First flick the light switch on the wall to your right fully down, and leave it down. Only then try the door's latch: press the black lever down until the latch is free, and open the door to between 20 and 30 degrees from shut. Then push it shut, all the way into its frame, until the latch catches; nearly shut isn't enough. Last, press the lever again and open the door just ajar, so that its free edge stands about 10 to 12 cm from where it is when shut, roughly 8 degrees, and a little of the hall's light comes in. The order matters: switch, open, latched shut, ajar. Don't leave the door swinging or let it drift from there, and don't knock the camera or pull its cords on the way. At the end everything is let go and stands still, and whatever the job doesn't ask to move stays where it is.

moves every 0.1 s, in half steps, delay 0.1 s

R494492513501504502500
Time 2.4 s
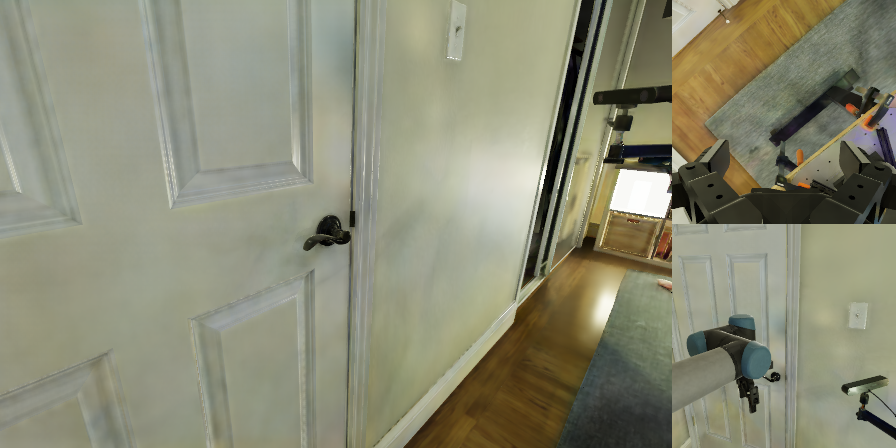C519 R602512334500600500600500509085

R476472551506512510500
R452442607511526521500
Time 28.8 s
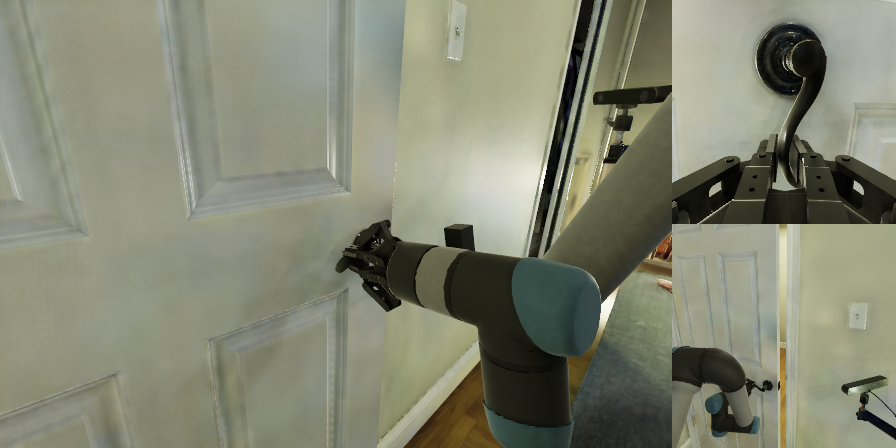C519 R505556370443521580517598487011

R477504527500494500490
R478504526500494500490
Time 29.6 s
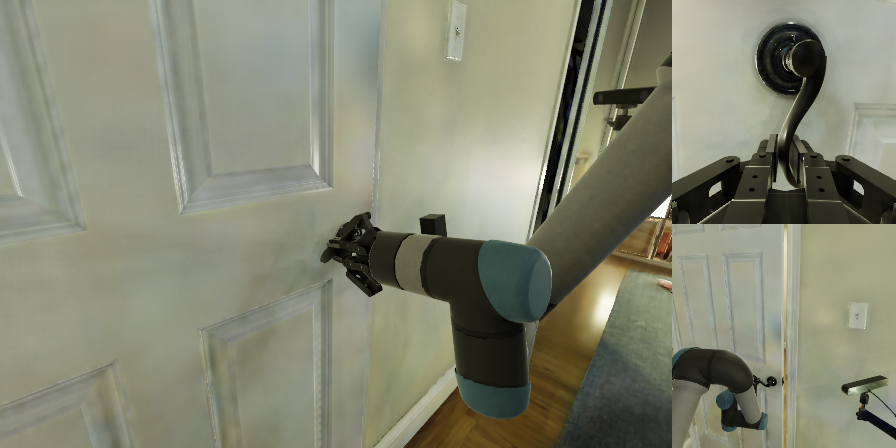C519 R499556380439520576518598488011

R482504516500494500490
R484504515
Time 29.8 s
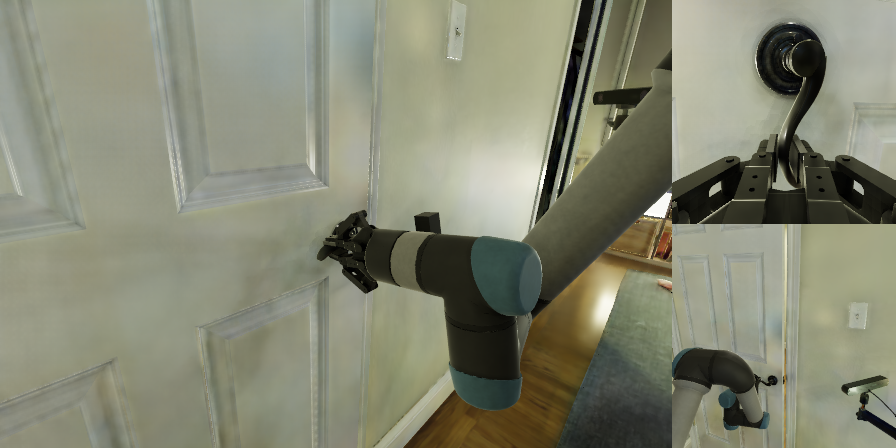C519 R498556381438520576518598488011

R485504514499494498490
R487504513
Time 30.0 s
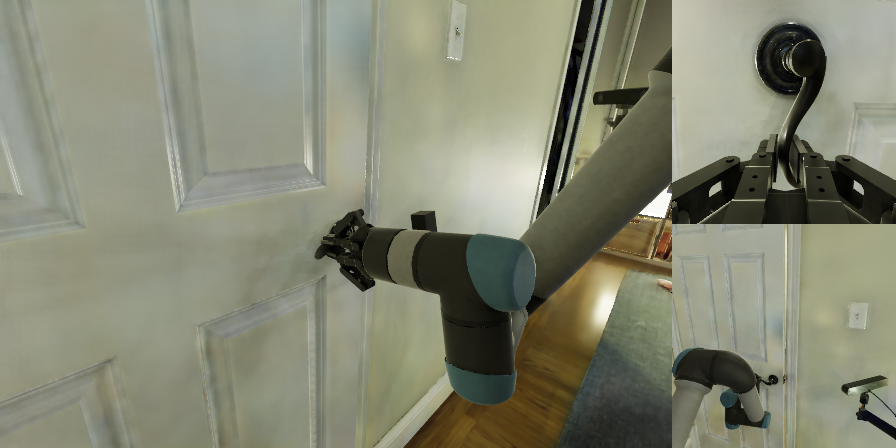C519 R496556383437521575518598488011

R488504508
R490502506
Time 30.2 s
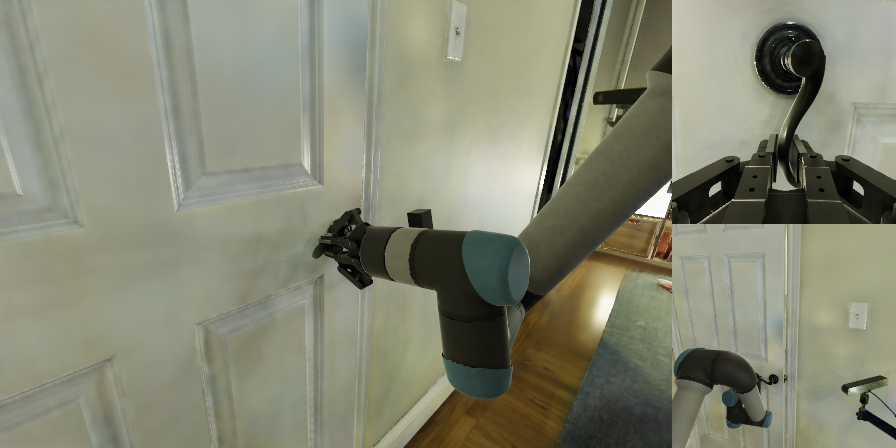C519 R496556384436521574518598488011

R490502506500498500490
R488502508501496502490
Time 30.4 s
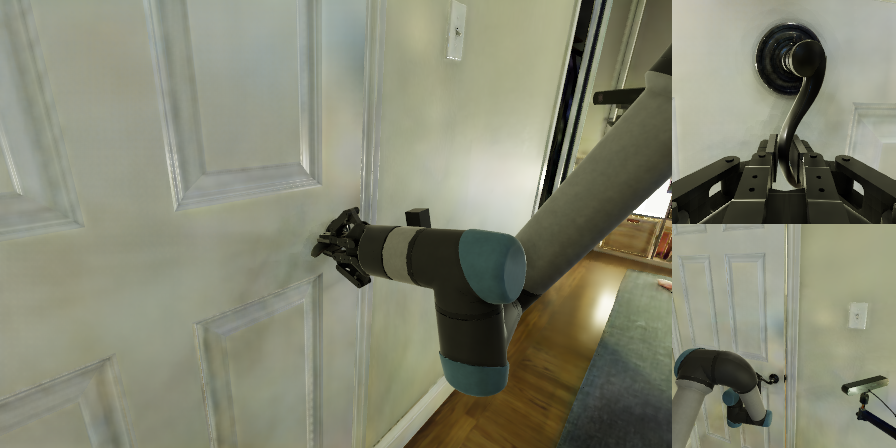C519 R495556384436521574518598488011

R488502508
R490502506499496503490
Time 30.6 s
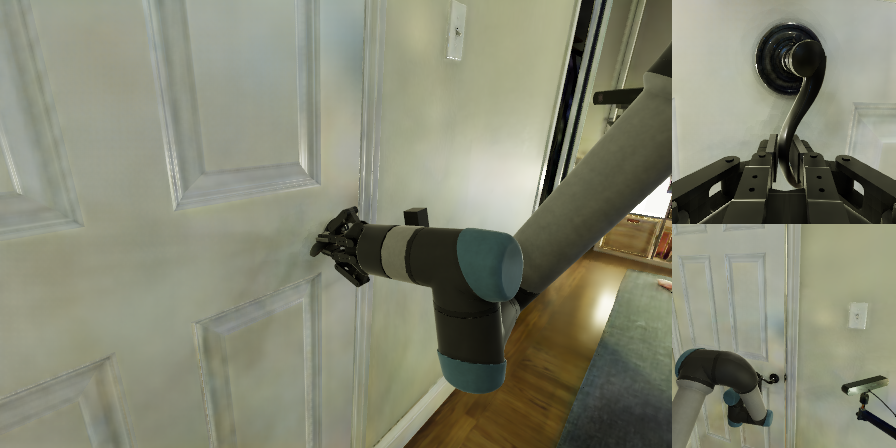C519 R494556385435520573518598489011

R492502505
R492502505
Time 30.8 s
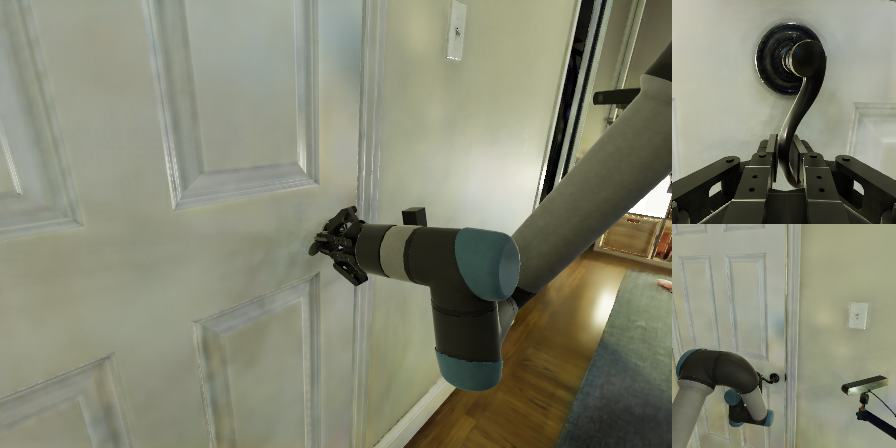C519 R494556386434520573517598488011

R492502505
R493502504
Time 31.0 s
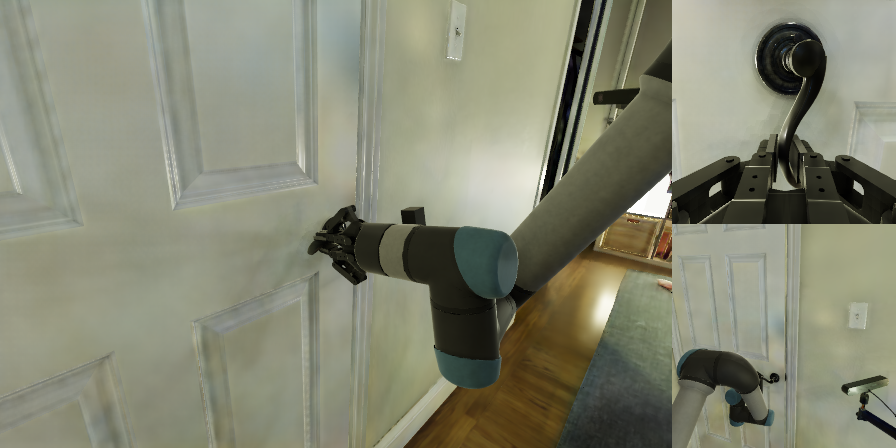C519 R494556386434520573517598488011

R492502503498498501490
R492502503
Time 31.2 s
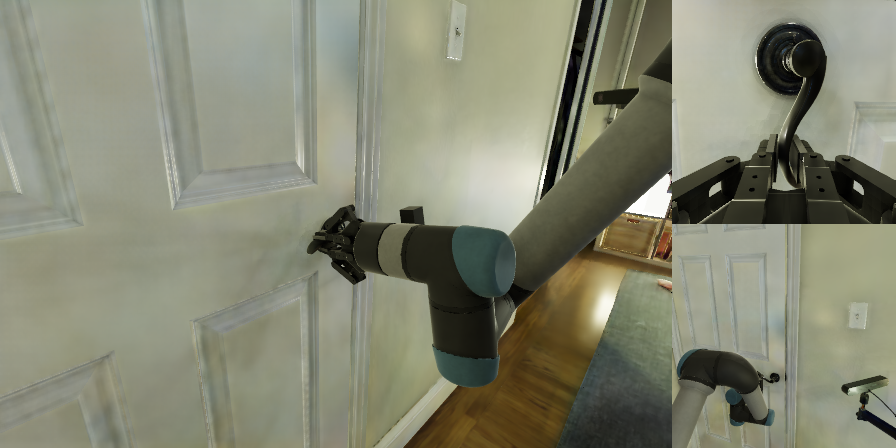C519 R493556387434521572517598488011

R492502503
R492502503
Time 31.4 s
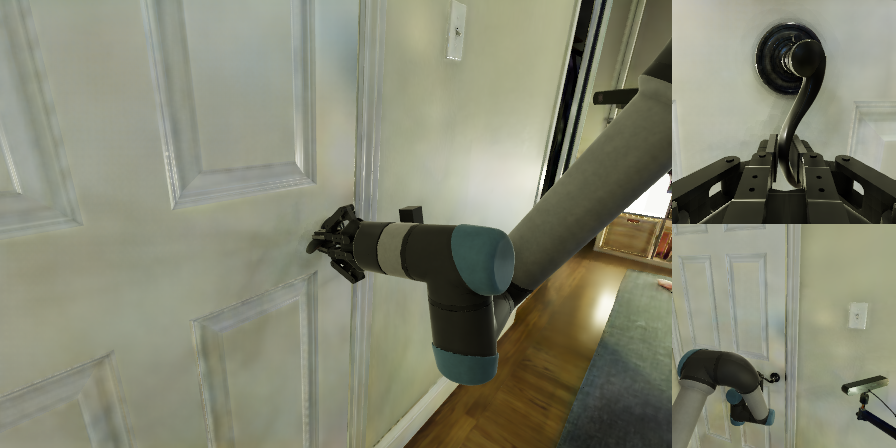C519 R493555387434521572517598488011

R492502503
R492502503
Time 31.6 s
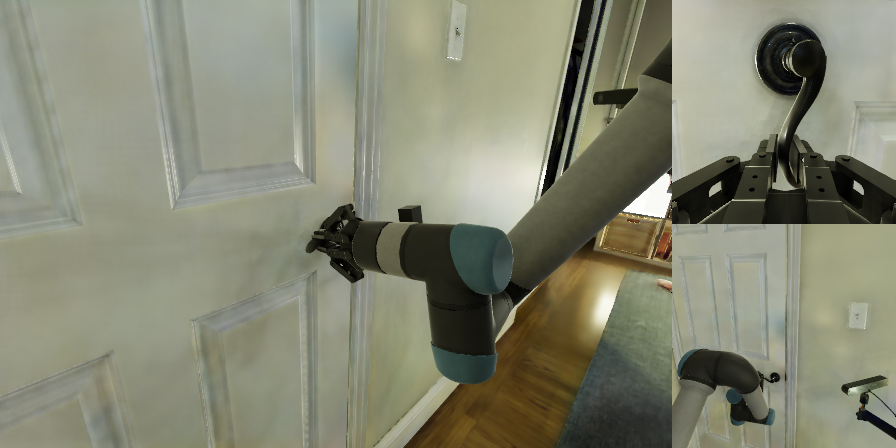C519 R493555388434521572517598487011

R492502503498496501490
R492502503
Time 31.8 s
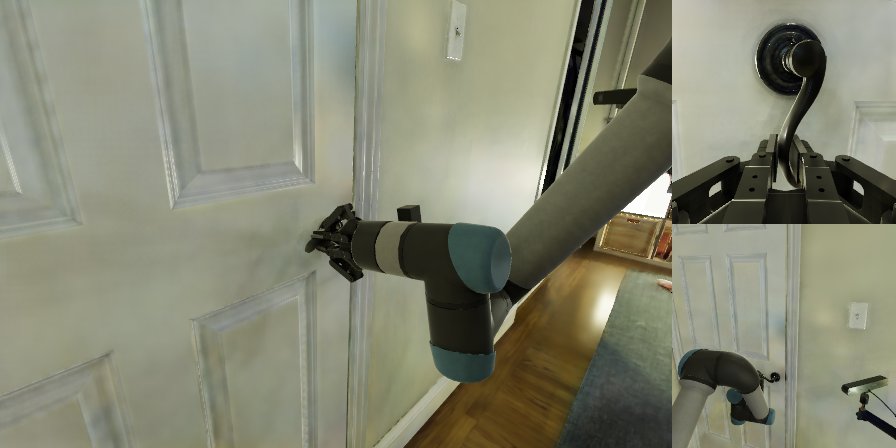C519 R492555388434521572517598487011

R492502503
R494502502
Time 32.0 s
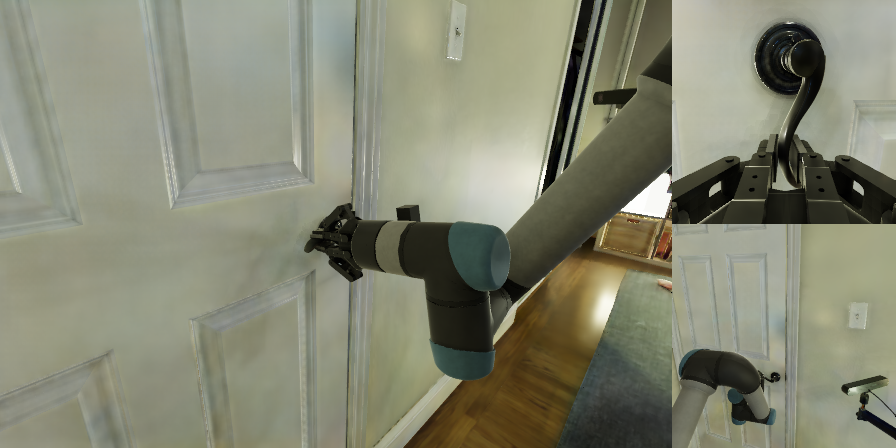C519 R492555388433521571517598487011

R496504500
R496504500
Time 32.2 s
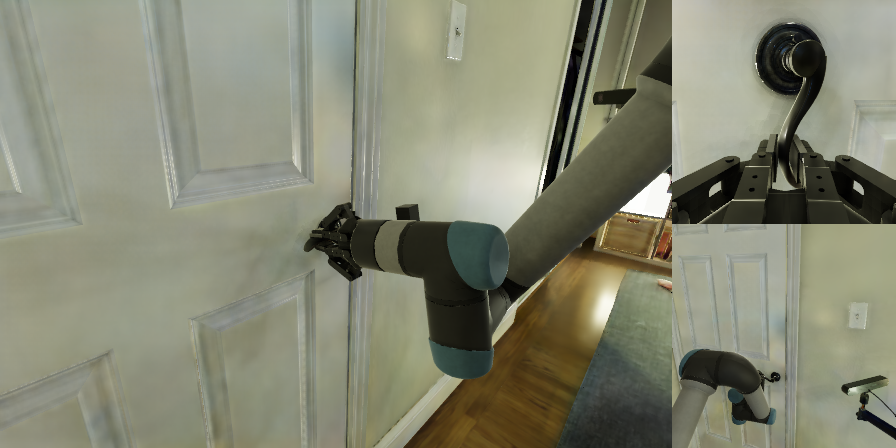C519 R492555389433521571517598487011

R496504500
R497502499
R498502497
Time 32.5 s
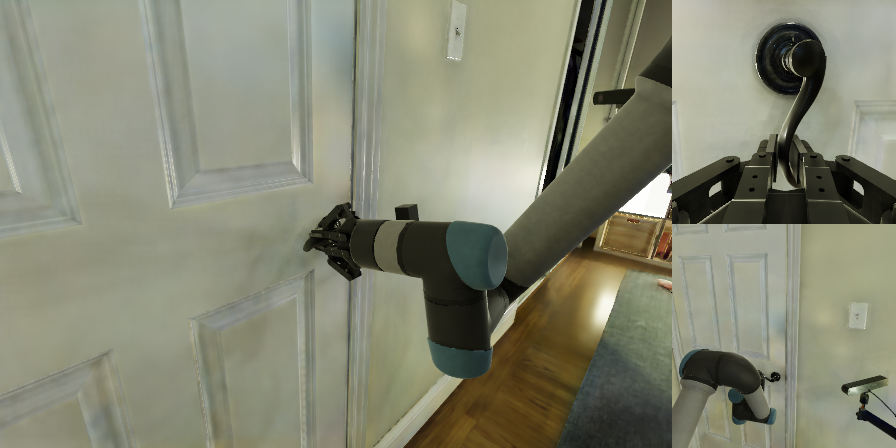C519 R492555389433521571517598487011

R498502497
R498502497
R498502497
R498502497
R498502497
R498502497
R498502497
R498502497
R498512497510500489490
R498522494522500479490
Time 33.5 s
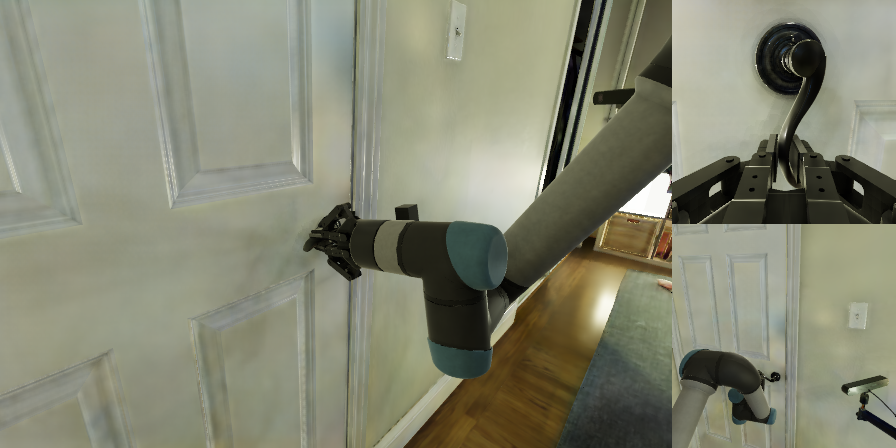C519 R492556389433521571518598488011

R500530496528500470490
R501530497530500469490
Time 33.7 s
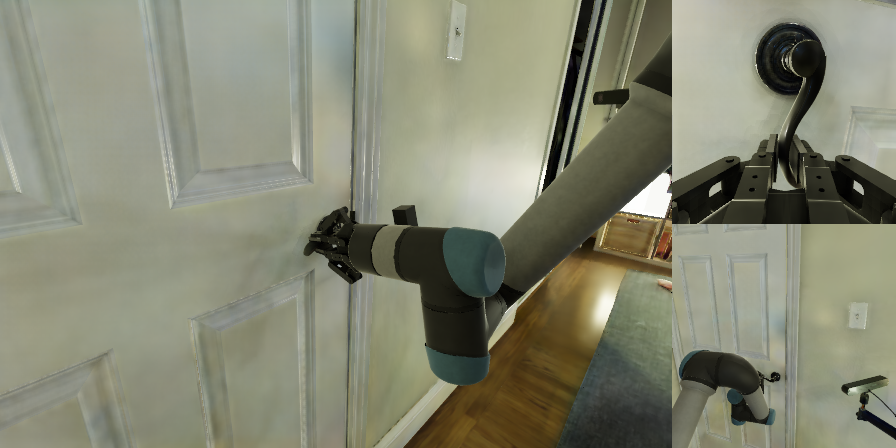C519 R492558388435520573527596498011

R502530499529500467490
R503532501532500468490
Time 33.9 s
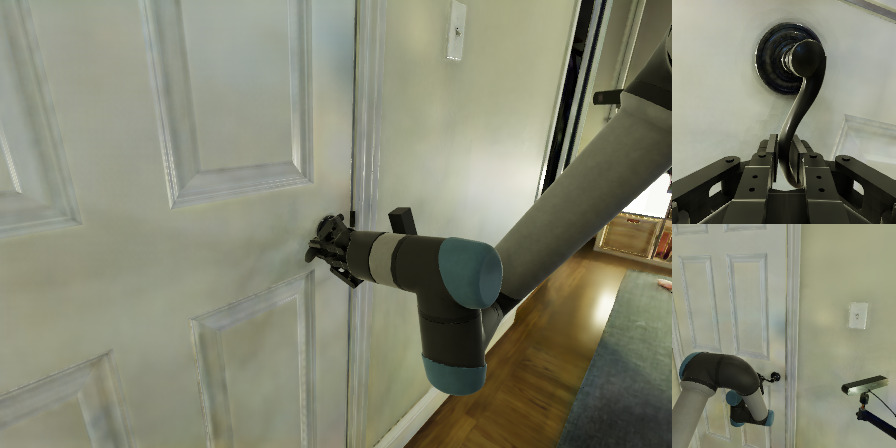C519 R492560388437519575536593506011

R504530502530500469490
R505530504530500469490
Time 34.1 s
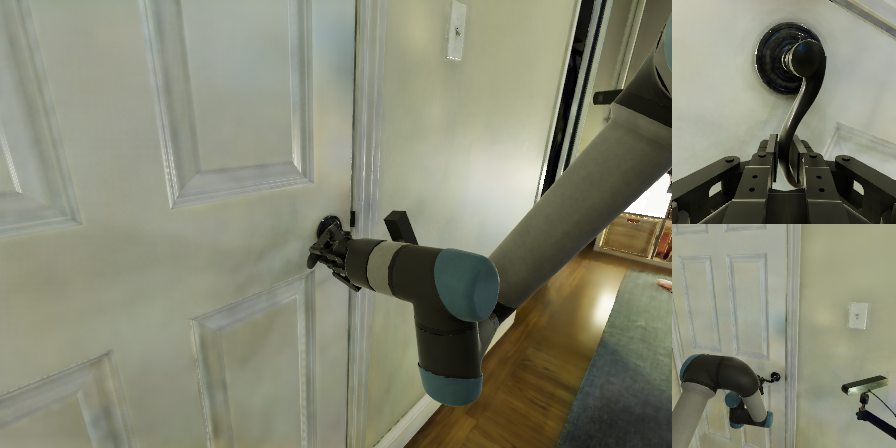C519 R492563389439518577545588516011

R508530505527500468490
R510528505528500470490
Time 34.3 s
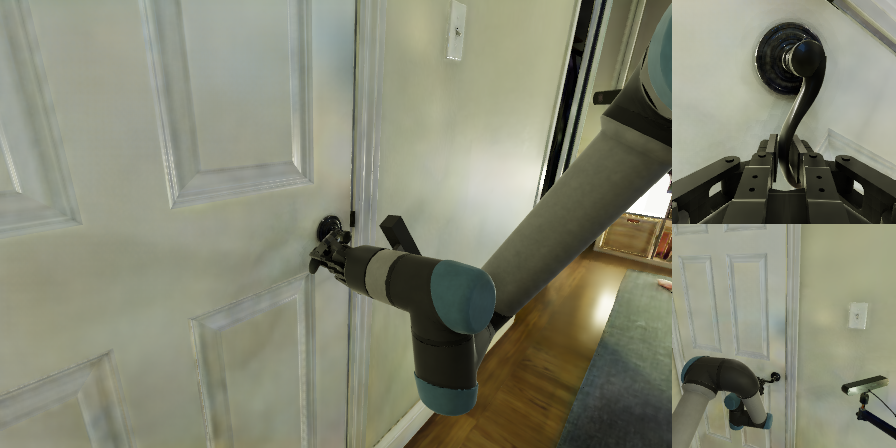C519 R493565389441517579554581523011

R512524500524502475490
R516520495520502480490
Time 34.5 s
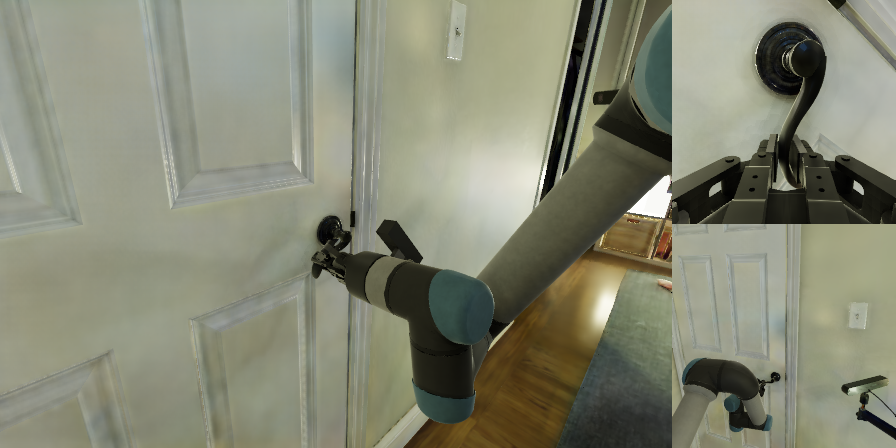C519 R494567390442515580560574530011

R519512485506504491490
R518504476497504499490
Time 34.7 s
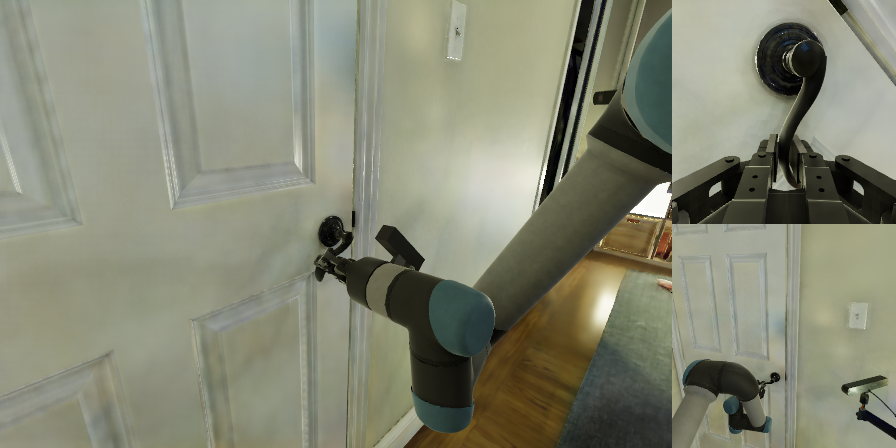C519 R495568389443514581564570532011

R519500471492506505490
R517500475496506505490
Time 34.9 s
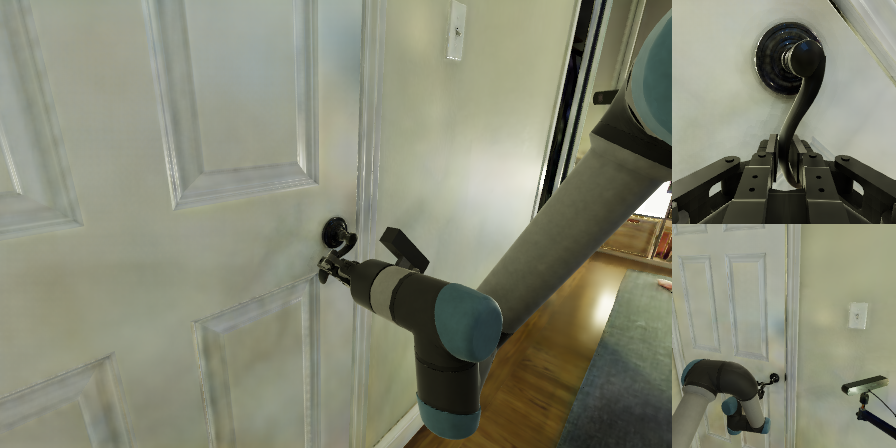C519 R497567386445515582563572529011

R514498474491506508490
R514496474489506512490
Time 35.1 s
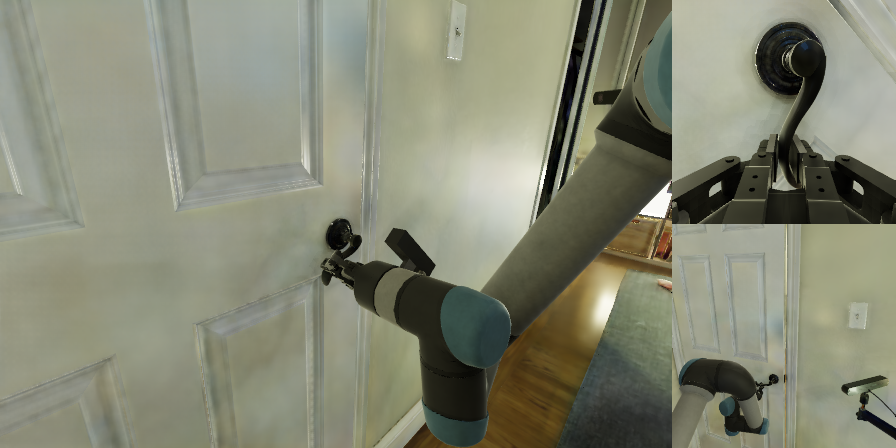C519 R498567384446515583562574527011

R515494471485504514490
R513496475489504512490
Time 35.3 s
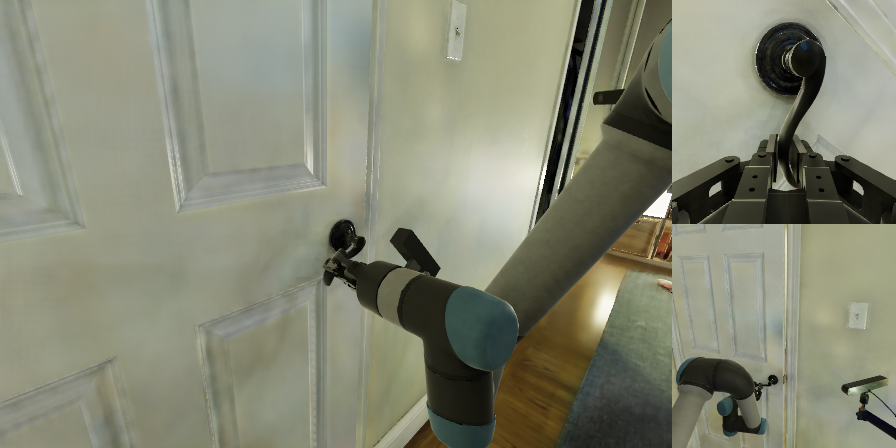C519 R499566382446516583558578523011

R513494475489504512490
R512492474487504513490
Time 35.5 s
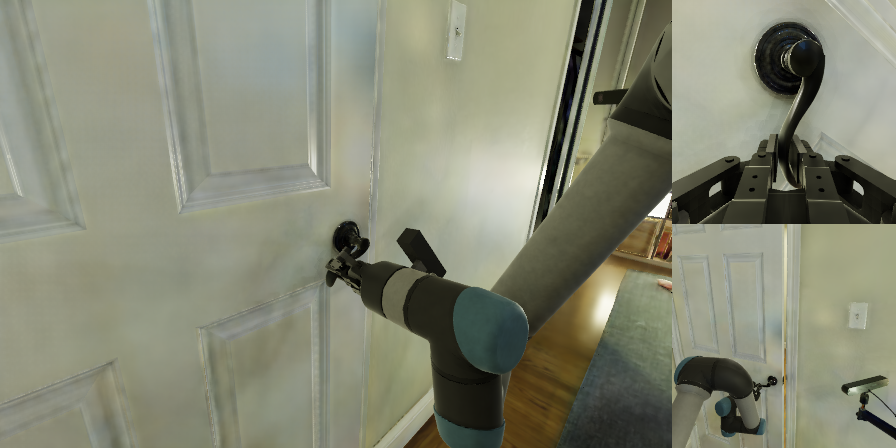C519 R500565380447516583555581520011

R515492471485504514490
R511492476489504512490
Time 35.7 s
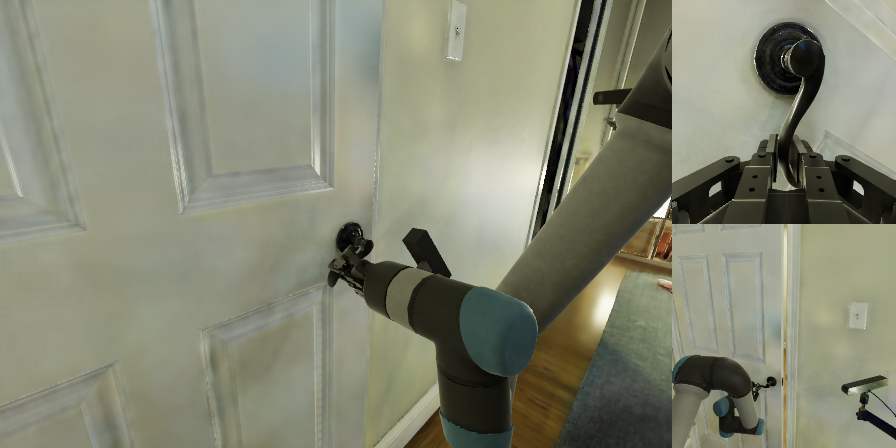C519 R502564378447518583552584515011

R511492476490504511490
R510494479490504511490
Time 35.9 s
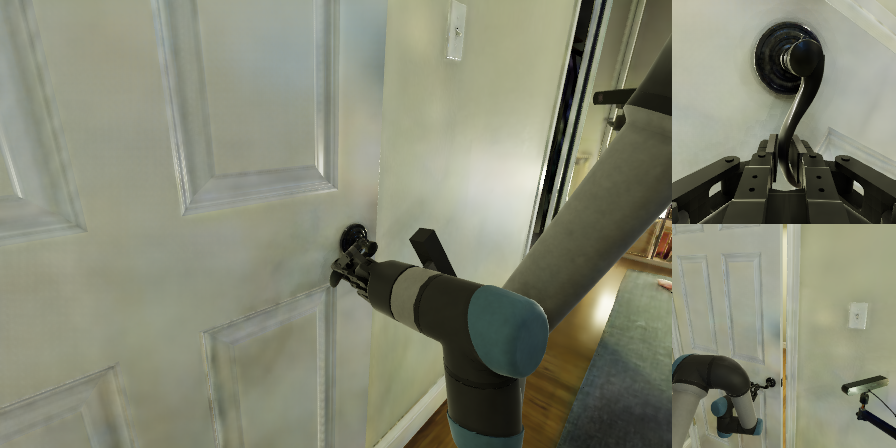C519 R502564376447518583549587512011

R512494478490504511490
R509494480490504511490
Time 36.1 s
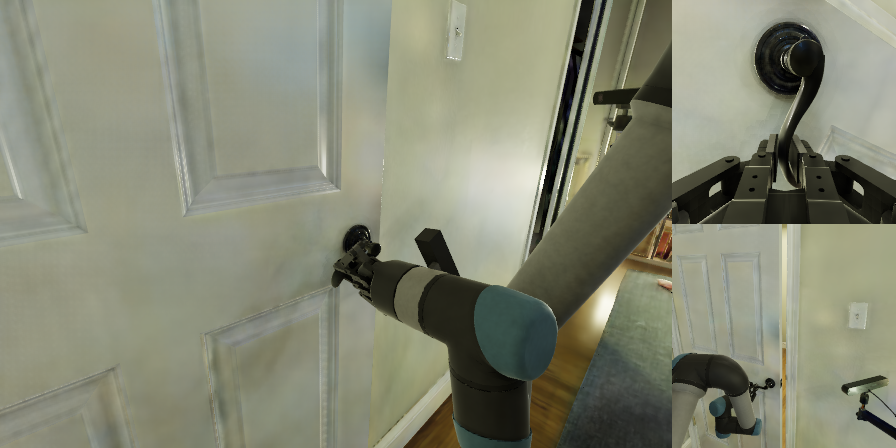C519 R503563374448518583545589509011

R509494480492502510490
R506496487494502506490
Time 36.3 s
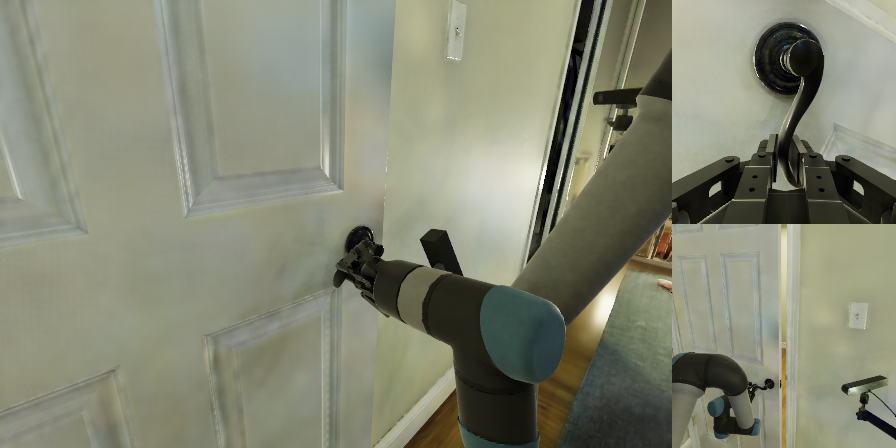C519 R504562373448519583542590506011

R504494488492500510490
R502488489486502516490
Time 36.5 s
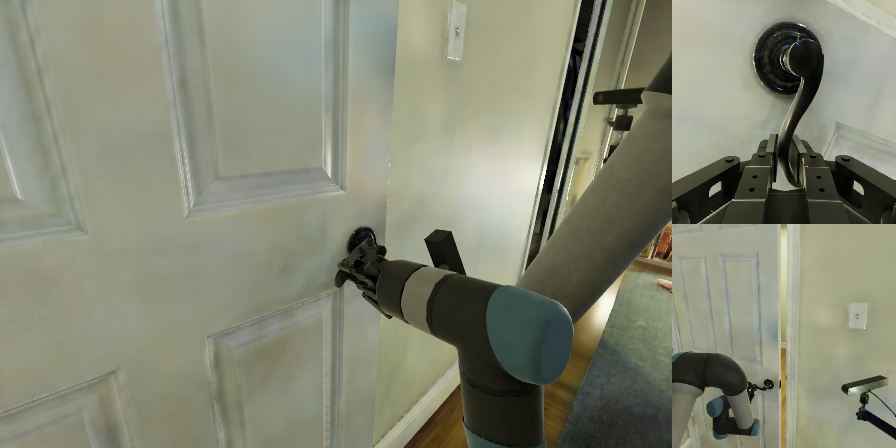C519 R505562372448519583540591505011

R503484486482502521490
R504484488482502521490
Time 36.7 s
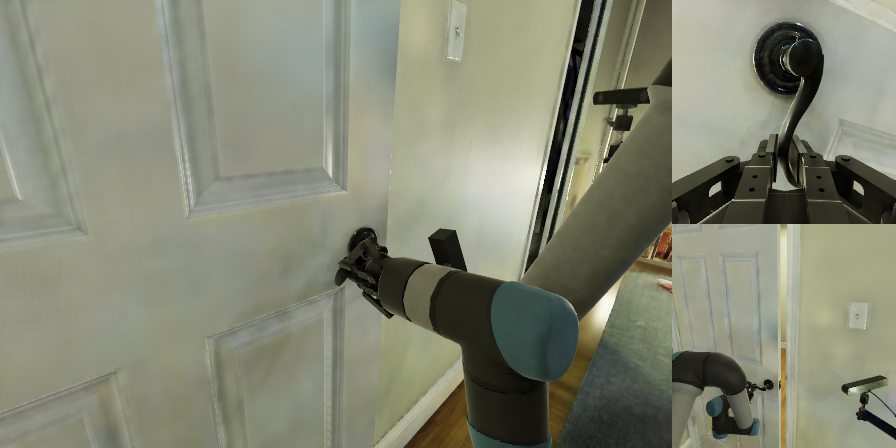C519 R505560371447520583534594499011

R503484491484500522490
R501484494484500522490
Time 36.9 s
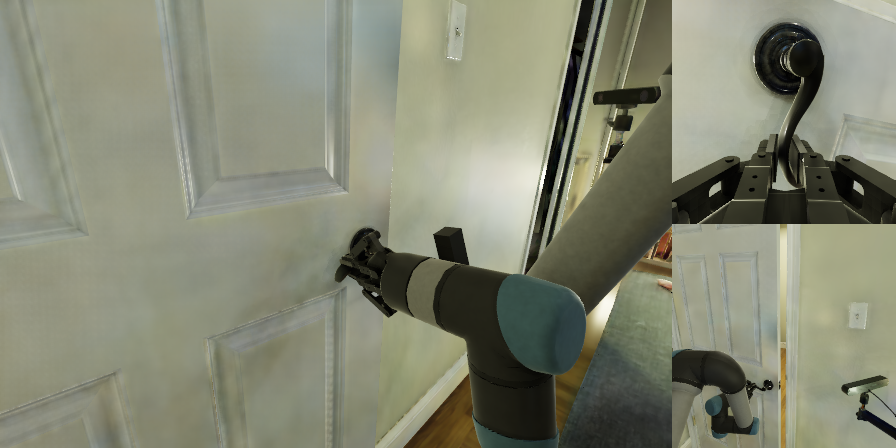C519 R506559370446520582527596494011

R501482497484500522490
R501482497484500520490
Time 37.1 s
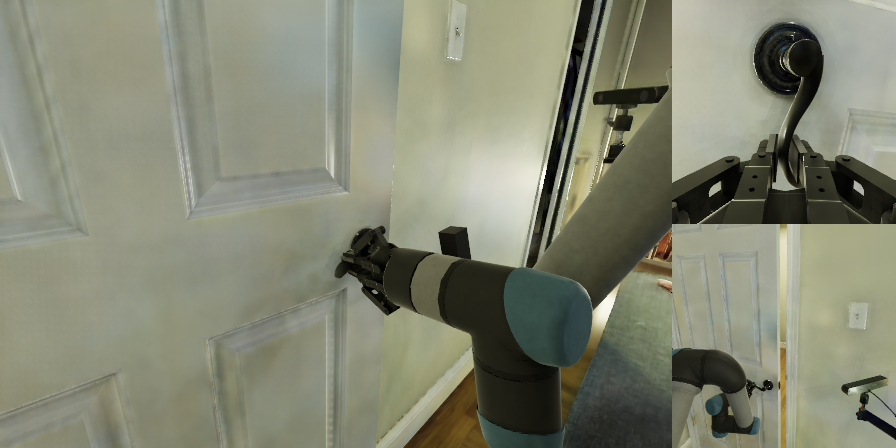C519 R506557370445520581520597489011

R501490497490498514490
R499494498496498505490
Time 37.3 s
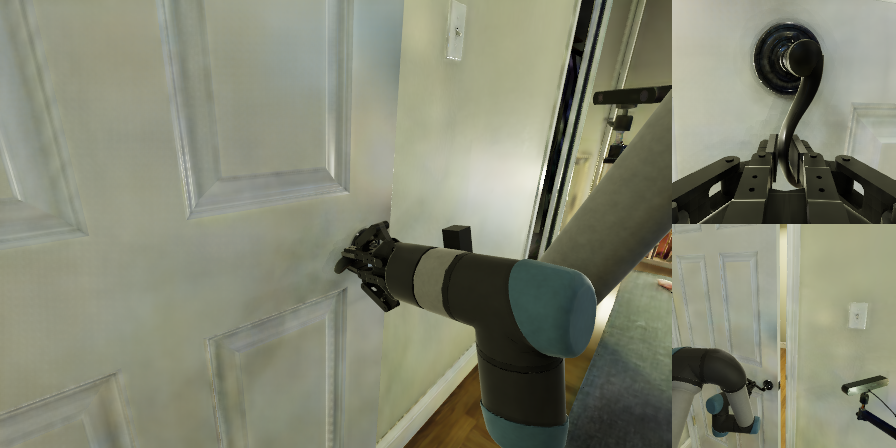C519 R506556370444521580515598485011

hold
hold
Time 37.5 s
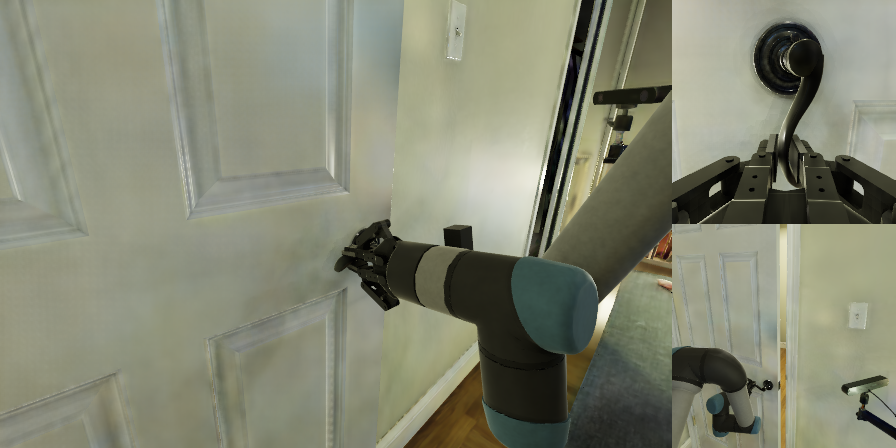C519 R506556370443521580515598485011

hold
hold
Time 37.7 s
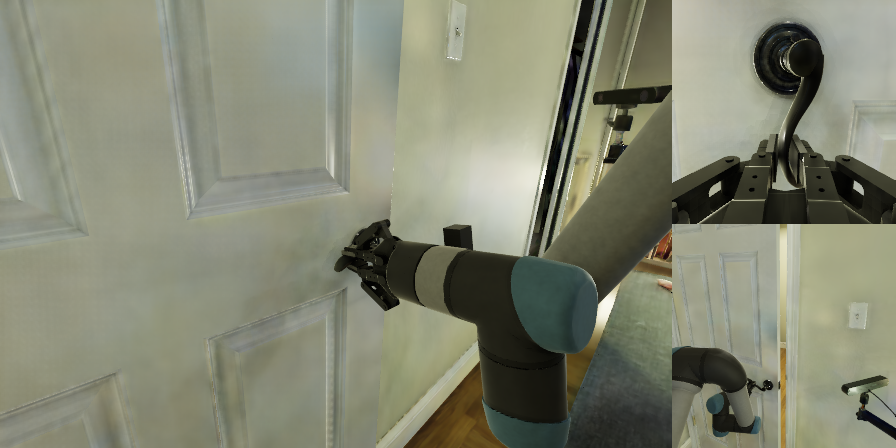C519 R506556370443521580515598485011

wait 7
R499498498500500500540
R499496498500500500540
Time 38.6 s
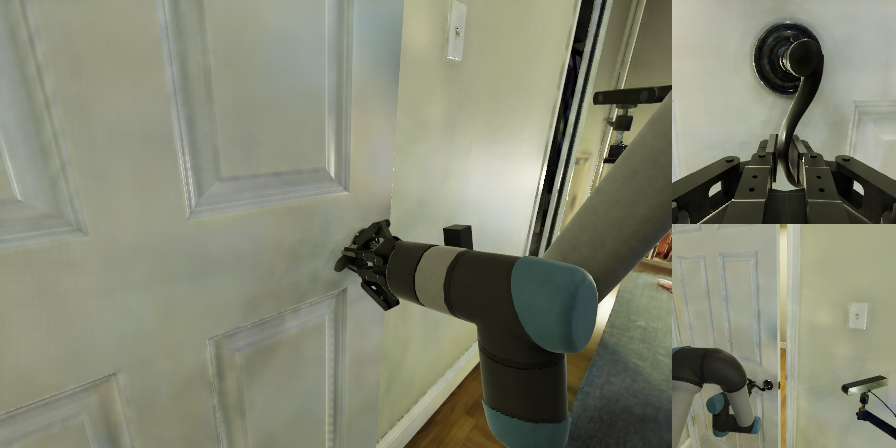C519 R506556370443521580515598485011

R501496494500500500540
R505494492498500501540
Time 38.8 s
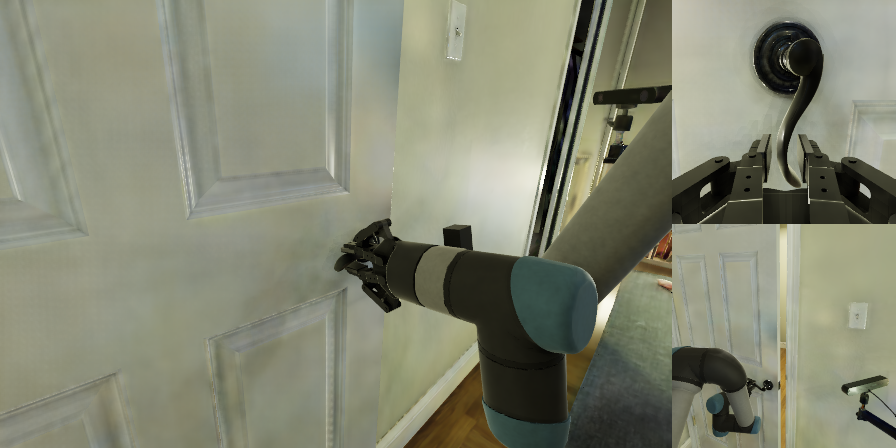C519 R506556370443521580515598485035

R511492484500500500540
R516488478501500502537
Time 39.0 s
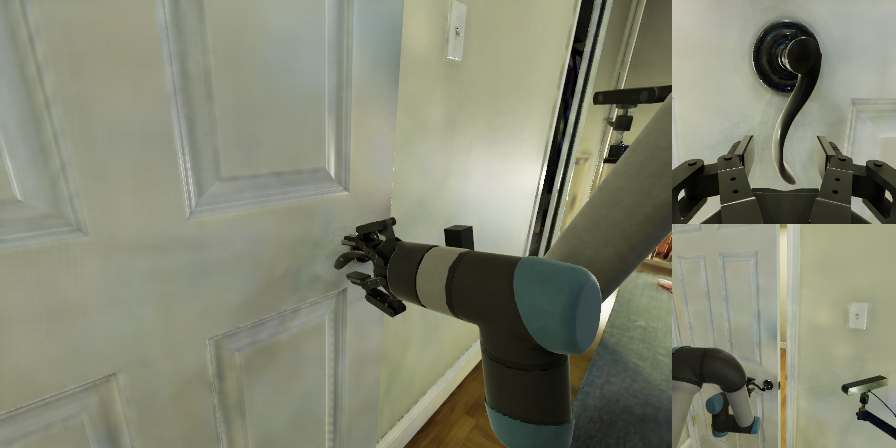C519 R506556369443521579515598484061

R519486474501500502524
R518484476501500502511
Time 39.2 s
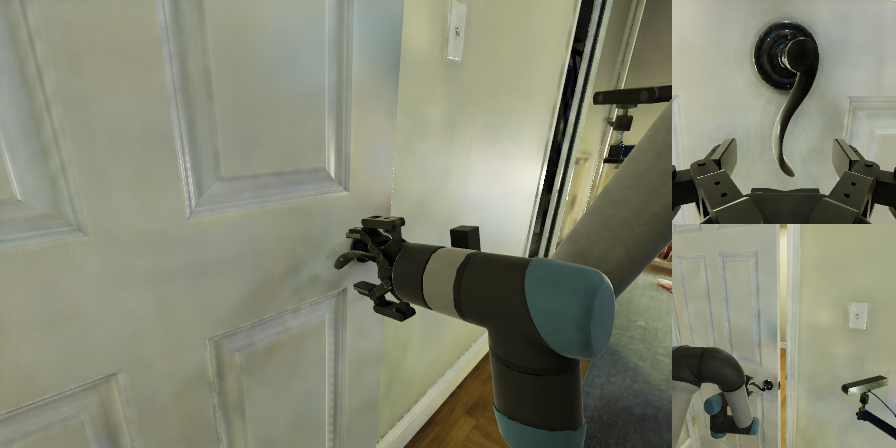C519 R508555366443521579515598485084

R518484479
R519484481
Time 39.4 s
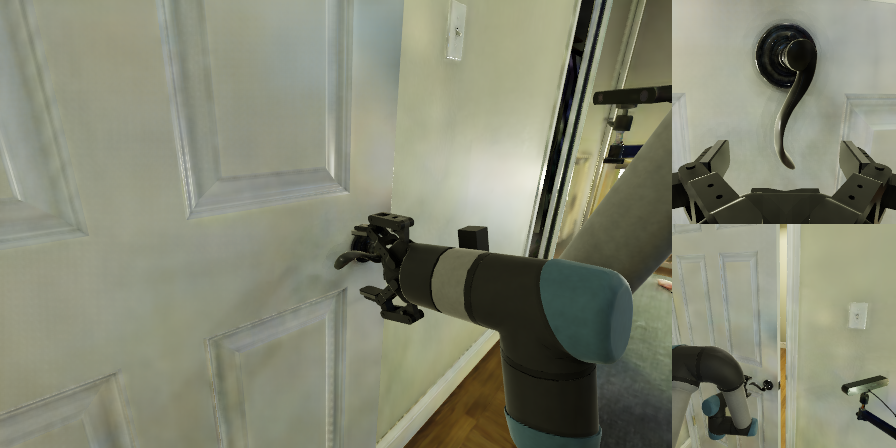C519 R509554364443521579515598485085

R517486482
R514478484
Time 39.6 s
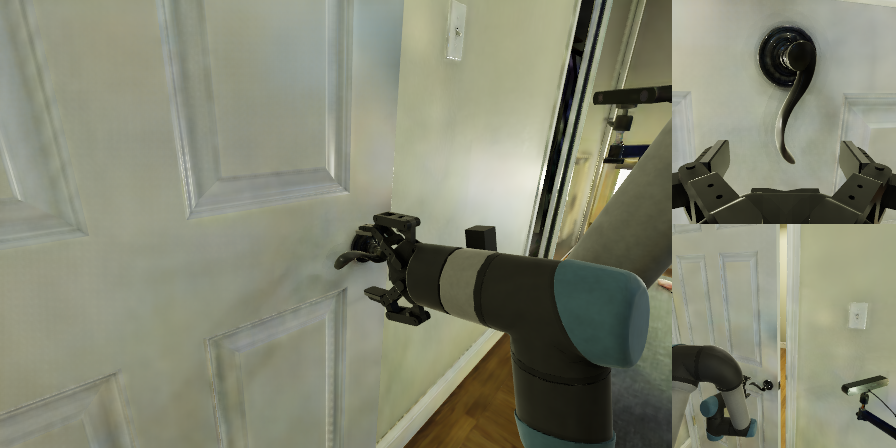C519 R511554362443521579515598485085

R513470487
R513464487
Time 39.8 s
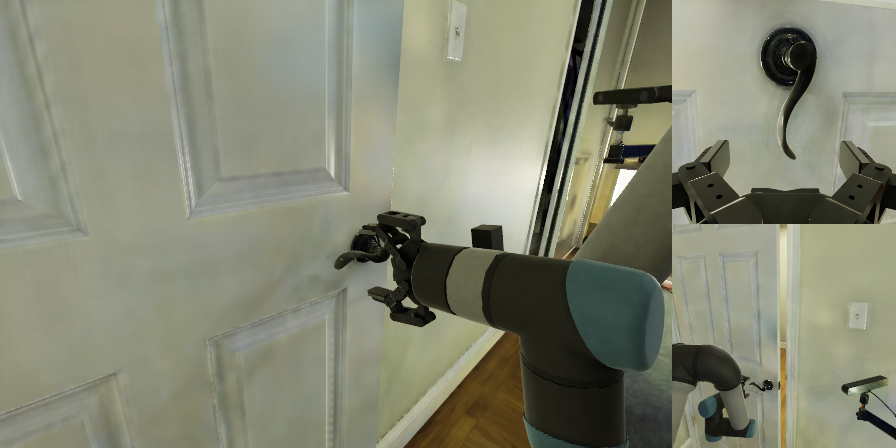C519 R511552361443521579515598485085

R513466487
R512466485
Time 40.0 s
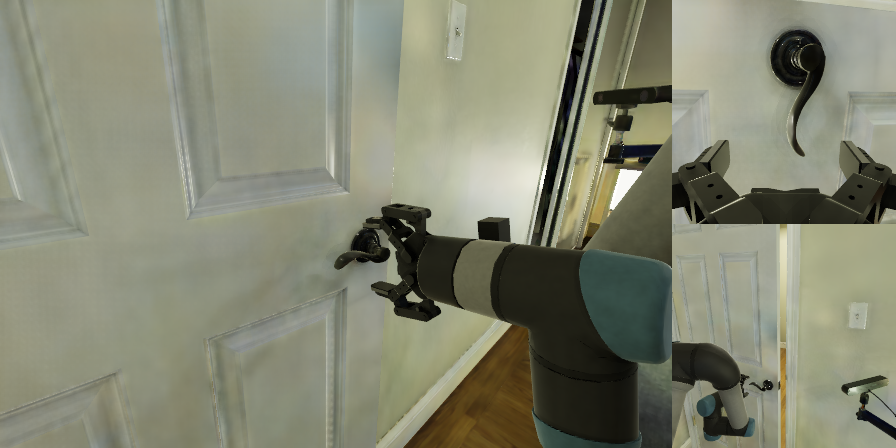C519 R512549359442521579515598485085

R513468487
R509478492
